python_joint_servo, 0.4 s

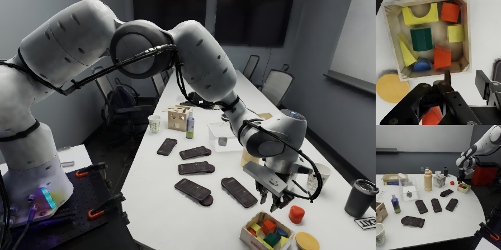R joints -32 58 3 -82 -4 140 -26, 619 -347 108, 0 0 -100, 3 100 0, 39. Camera 83 -608 653, 52 74 -43, 83 -56 3
arm.servo_j([-0.552, 1.007, 0.048, -1.425, -0.072, 2.437, -0.454])
arm.gripper.move(0.039)

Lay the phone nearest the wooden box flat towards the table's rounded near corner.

arm.servo_j([-0.541, 0.991, 0.044, -1.445, -0.067, 2.440, -0.420])
